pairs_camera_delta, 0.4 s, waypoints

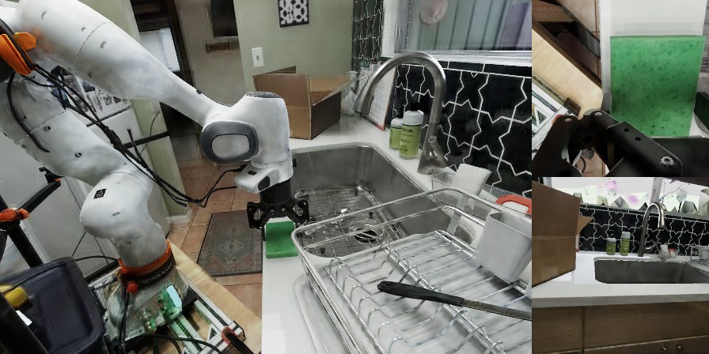R 38 147 649, 12 89 44, 99 -11 -5, 79. Camera 683, -11 -89 -44

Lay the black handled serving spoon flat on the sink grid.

position x=+10 y=-74 z=-67 rotation rx=-5.4 ry=-7.3 rz=-6.2 grip=+9
